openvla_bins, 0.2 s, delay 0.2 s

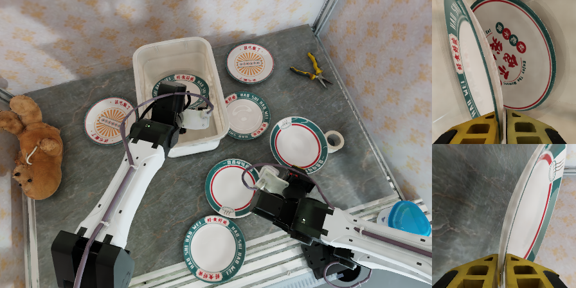R 224 77 668, 28 -55 79, 23 -75 -61, 5. L -116 -102 697, -2 -36 93, -4 93 36, 5. Camera 753, 0 -30 -95

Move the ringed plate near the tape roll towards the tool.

126 149 131 126 130 131 0 128 134 137 119 127 128 14
